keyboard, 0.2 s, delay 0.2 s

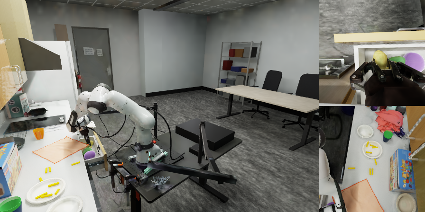R -634 813 1446, 17 97 15, 47 5 -88, 40. Camera 716, 0 30 95, 100 0 0

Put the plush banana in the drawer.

> x34
